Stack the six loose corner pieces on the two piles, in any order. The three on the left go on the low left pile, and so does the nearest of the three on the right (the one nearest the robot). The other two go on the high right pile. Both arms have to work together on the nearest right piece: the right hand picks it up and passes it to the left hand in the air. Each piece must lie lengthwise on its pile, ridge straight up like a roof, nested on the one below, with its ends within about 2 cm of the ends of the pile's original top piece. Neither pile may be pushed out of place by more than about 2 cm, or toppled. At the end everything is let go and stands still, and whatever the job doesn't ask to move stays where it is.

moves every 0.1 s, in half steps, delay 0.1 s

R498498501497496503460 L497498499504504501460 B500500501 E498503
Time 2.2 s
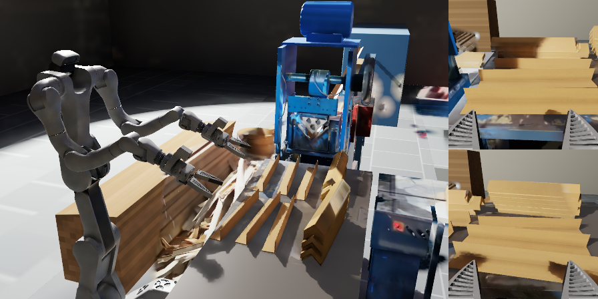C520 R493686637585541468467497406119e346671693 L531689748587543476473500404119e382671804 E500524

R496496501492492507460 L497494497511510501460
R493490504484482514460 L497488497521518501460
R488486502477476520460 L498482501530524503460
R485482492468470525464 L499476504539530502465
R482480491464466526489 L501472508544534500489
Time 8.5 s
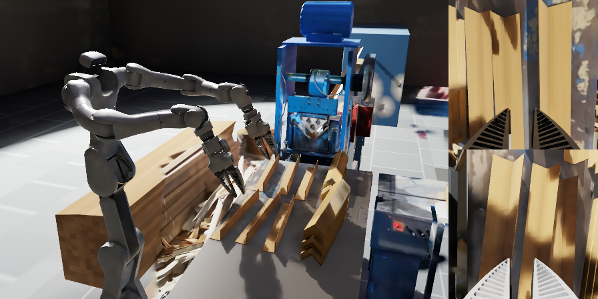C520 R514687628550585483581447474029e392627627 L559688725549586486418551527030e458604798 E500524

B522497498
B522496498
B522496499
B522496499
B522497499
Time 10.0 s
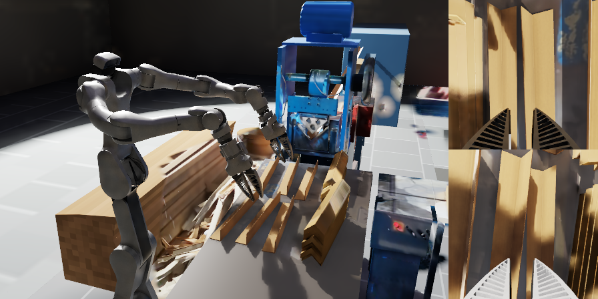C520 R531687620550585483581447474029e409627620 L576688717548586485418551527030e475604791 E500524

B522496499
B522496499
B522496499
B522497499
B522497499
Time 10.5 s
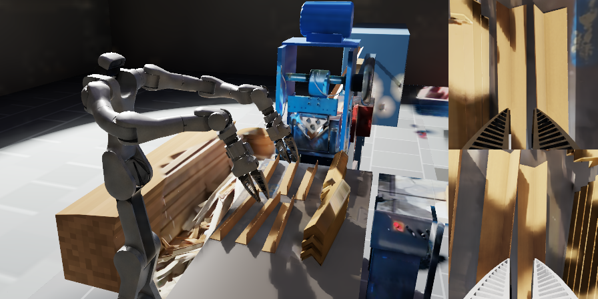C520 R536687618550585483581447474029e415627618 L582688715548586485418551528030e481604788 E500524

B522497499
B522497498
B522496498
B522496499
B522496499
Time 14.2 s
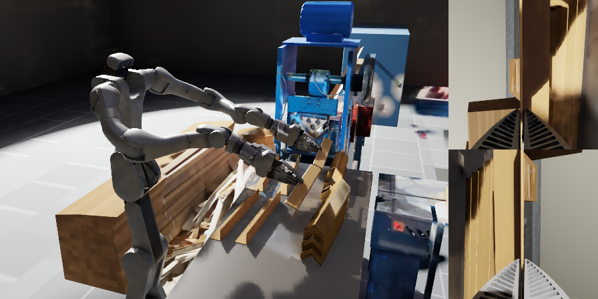C520 R570664604586531460529405488003e418642618 L612671710589533469469594509003e483625801 E500524

R557474480487508469497 L527492499489502470498
R556484485489504474497 L529498492491502475498
R552500484492502484497 L535504486494500483498
R547510484494500489497 L540510480496500489498
R537510485497500492497 L534508477497502492498
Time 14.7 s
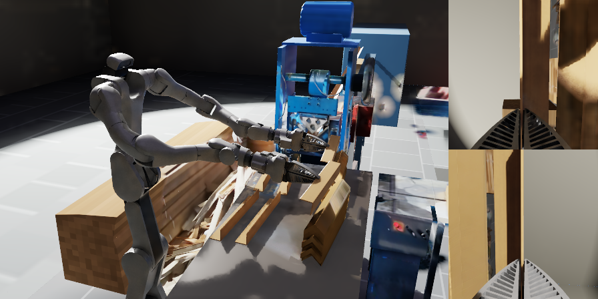C520 R583659598588506453506400497003e424650631 L620668710594509467491600501003e481633796 E500524

R529508486 L529508479498502494498
R516502492 L516502486
R506496498 L505500490
R501494497 L500498494
R501494497 L498498494
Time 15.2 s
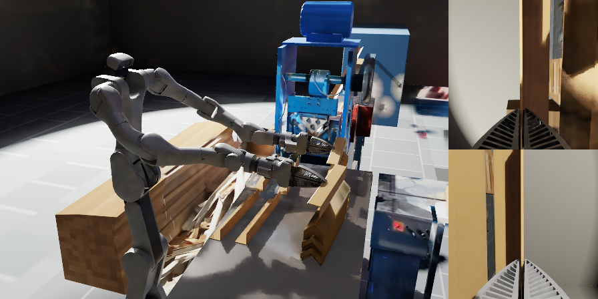C520 R588661596588504453504400498003e428650636 L625669707594506467494600500003e483634789 E500524

R501494497 L498498494
R501496497 L498498494
L499498496
hold
hold
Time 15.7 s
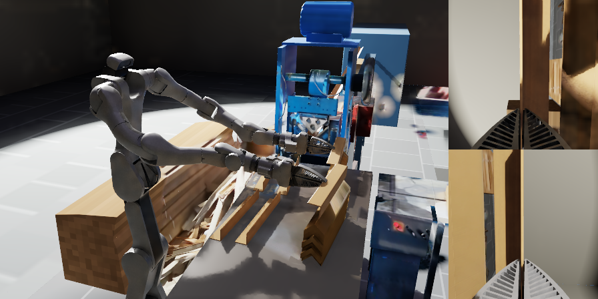C520 R588661596588504453503400498003e428650636 L625669707594505467494600500003e483634789 E500524

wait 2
R499510498499500498509 L500510500500500500509
R499518498 L503522501499500498500
R498536501499500498500 L504536505
R498542501 L502546506502500499500
R495544504 L496542506
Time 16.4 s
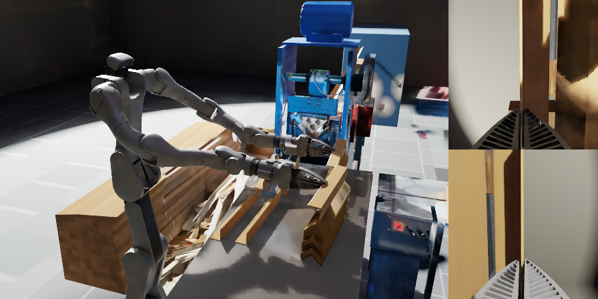C520 R588663595588501453501400499003e428651638 L625672707594504466496600500003e483635787 E500524

R491536505 L492534507
R488532508 L488530508
R484534508 L486532509
R484540510 L486538509
R485540505501500504509 L487540511502500506509
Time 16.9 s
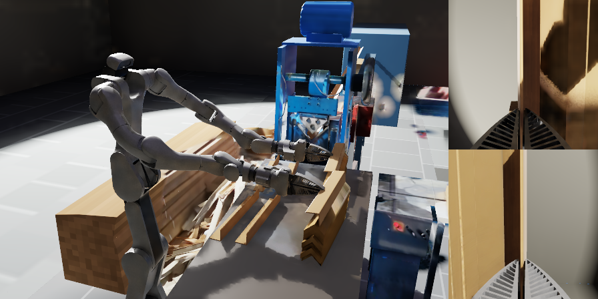C520 R586669597588500453500400499005e427654639 L623678707594502466497600500005e482638786 E500524

R487544505503500508500 L489542510503500508500
R489544504503500509509 L491544510503500509500
R490542501503500509500 L493544509503498509509
R490542501503500509500 L494542506503498509500
R491540503503502509514 L493538509501498510514
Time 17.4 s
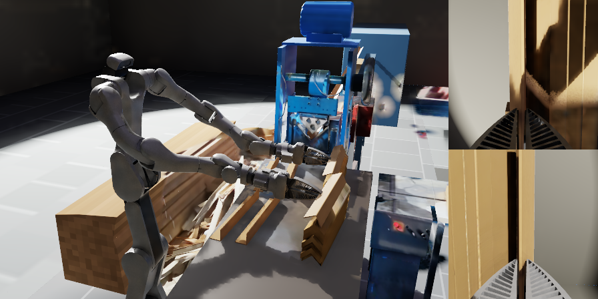C520 R585674598589503454503400498009e425655639 L622683708594506465494600502008e481639787 E500524

R489536504503502509505 L493530509501498508506
R484522510502500506500 L488518513502498506500
R479514512502500506500 L483512517502498506500
R483514506 L489508517
R490510501 L498508513
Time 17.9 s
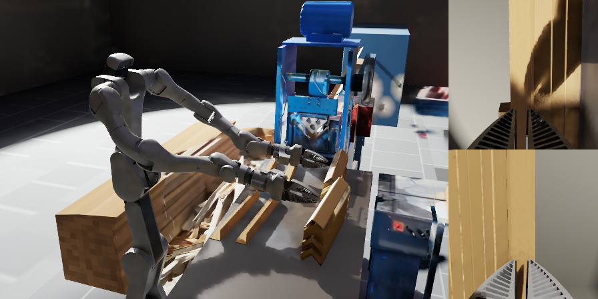C520 R582678599588509454507400495014e423656638 L618687708593511465489599503014e480639790 E500524

R494510500 L504508511
R496510499 L503508509
R496510499 L503506509
R496510501 L503506508
R497508499 L503506508
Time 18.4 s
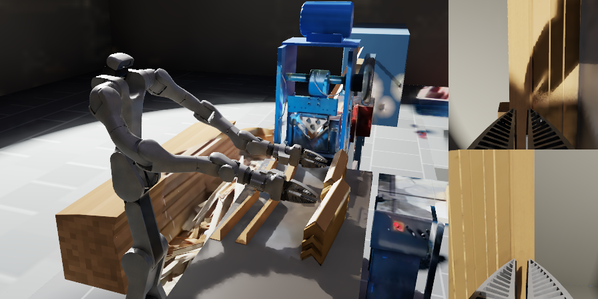C520 R581679599588510453508400494014e423656637 L618688709593512465489599503014e480639791 E500524

L502504506
L501502504
hold
hold
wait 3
R486500509503498508517 L489498504503500508517
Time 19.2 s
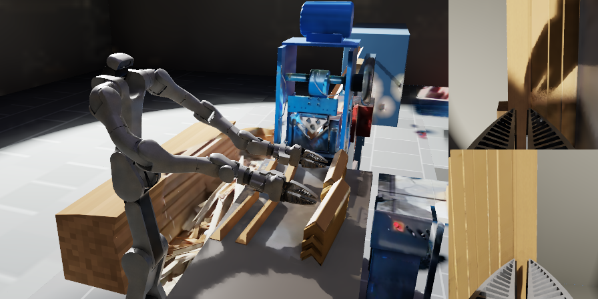C520 R581679599588510453509401495014e422656636 L618688710593512466489599503014e480639792 E500524

R474502516506498513517 L477496506505500515517
R447496518512500523510 L456484513509498525510
R428498525516500533500 L443480518511498532500
R419486528516500535500 L434470523513498538500
R415484530517500536500 L430470524514496540500
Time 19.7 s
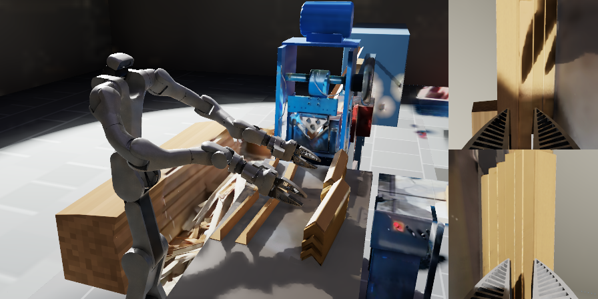C520 R569684606584534457530406485029e418651626 L608690712588536469466593510030e480633801 E500524

R421486528519500536500 L435474520515496537500
R428488525517500532500 L440480517514498533500
R422504531519500536500 L438488517512498536500
R416516538520498540500 L432498517514498540500
R421518536519498536500e509460482 L436500516513498538500
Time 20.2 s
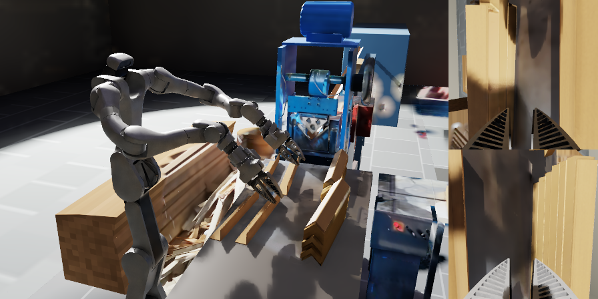C520 R547687616566567466561426471029e418638615 L589691718569569479434572520030e483618805 E500524

R425522533518500534500e509466489 L441500512512498536500
R446520527513500525500 L459500510509498526500
R464512519510498518500 L474496505506498517500
R482504510505500509500 L487498500503500508500
R495498504 L497498499
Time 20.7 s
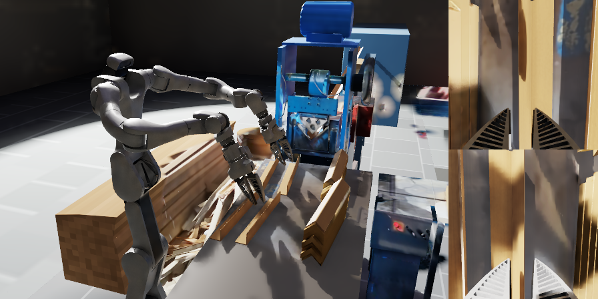C520 R532693622548584476576446464029e419631612 L577693722550586486418552524030e486610801 E500524

hold
hold
hold
hold
hold
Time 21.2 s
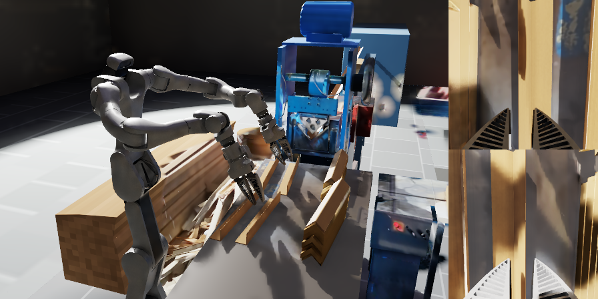C520 R532693622548584476576446464029e419631612 L576693722549586486417551524030e486609801 E500524

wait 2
R508512497 L507512495
R513524495 L513524494
R523544492 L521544493
R528554490 L526556491
R523550494e508512512 L522552490
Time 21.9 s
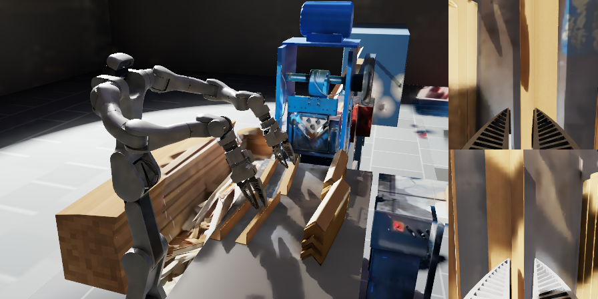C520 R535698620548584475576446464029e420633614 L580698721550585486418552524030e487611799 E500524

R518540496e507506508 L516542490e508506474
R513516495500498500470 L507524495501500502470e506498485
R506504500500498500470 L506500498500500500470
R501502504500498500488 L502498499500500500489
R499504504500498500489 L500502500500500500489
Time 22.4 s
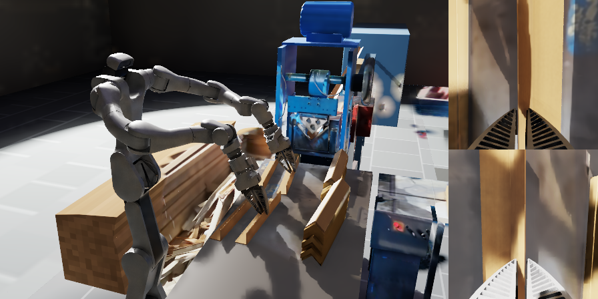C520 R538704619548584476576446464011e422634616 L583705720549586486418551524012e488613795 E500524

R501504502501500502489 L500500500500500500489
R501504502501500502489
R499492503499498496490 L502488499499500496490
R499480503497496492490 L502474499497500492490
R499460498495498487490 L501458504497498484491
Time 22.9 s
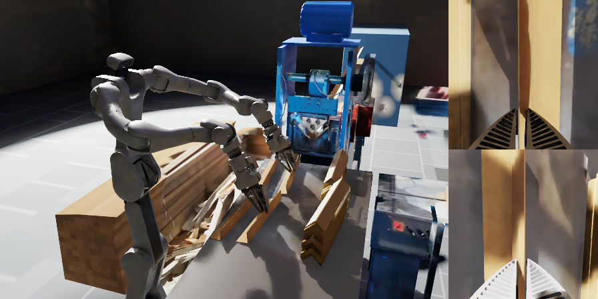C520 R538702620549584476576445465010e421634615 L583703719550585485419553524009e487613797 E500524

R502442495493500479492 L504444505495498479493
R517416481487502469495 L516432503491500469500
R531398472482502462500 L530422502488500460500
R553382458477504451500 L546420499483502451500
R568374451472506444500 L557420495481504445498
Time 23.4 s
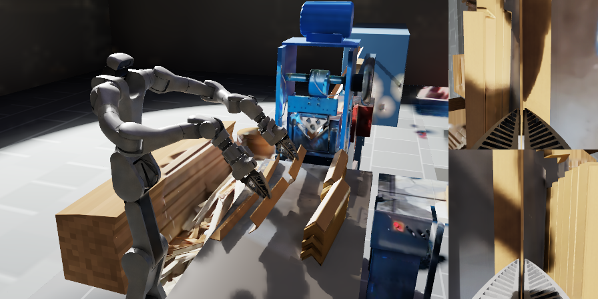C520 R543683617568566468560425472003e415636612 L588685717571566478436575519003e483615805 E500524

R577400452474506450497 L561444494484504448498
R583426458479504457497 L561462487486504454498
R600446459480502460497e520564559 L574474481486504460498
R615456460482502462497e537562576 L584476475487504462498
R606488470486502471497 L582484474489502468498
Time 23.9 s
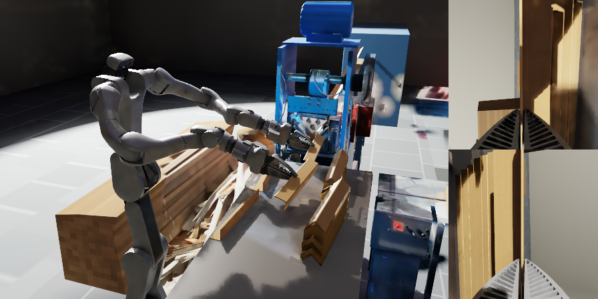C520 R566659604586523455521403489003e415645619 L606669713591526468475596508003e479626808 E500524

R597492475488500477497 L575488472491502474498
R576498476492500484497 L563498474494500483498
R557508480496500489497 L553504477496500489498
R540504486497500492497 L537504479499500490498
R530504488 L528504482500500494498
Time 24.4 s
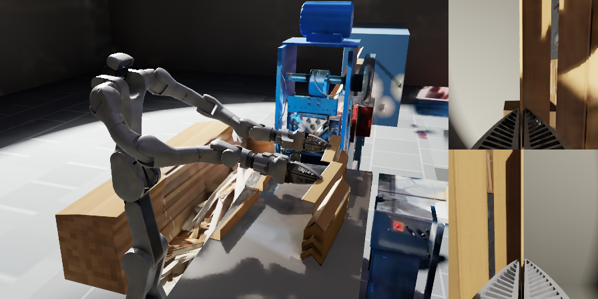C520 R585659597588505453505400498003e425651633 L622668708594508466492600501003e482632795 E500524

R516498492 L515502488
R508494497 L506496494
R504492499 L501496497
R503492497 L501496497
R503492497
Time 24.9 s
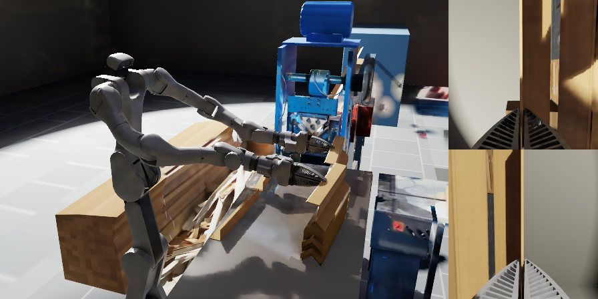C520 R587660597588504453504400498003e428650636 L624668707594506466494600501003e483633790 E500524

R501492497
R501496497
hold
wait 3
R502510499499500498509 L501510502499500498509
R502520499 L503520501
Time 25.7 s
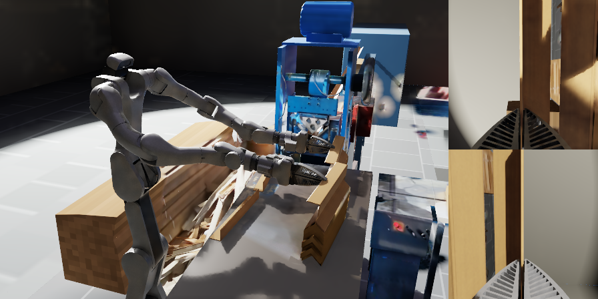C520 R588659596588503453503400498003e428650636 L625668707594505466495600501003e483633790 E500524

R500536500499500498500 L502538499499502498500
R500544500 L502544499
R497546503 L496542501
R492538507 L490534501
R488532508 L486532503
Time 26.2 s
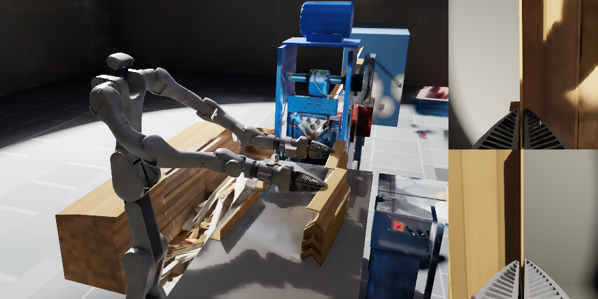C520 R588665596588501453501400499004e428652640 L625674707594503465497600501004e483635787 E500524

R484534510 L483538506
R484540508 L483542506
R485542505501500504509 L483544506500500506509
R487546505503500508500 L485548505501498510500
R489546504503500509509 L487548506504498511509
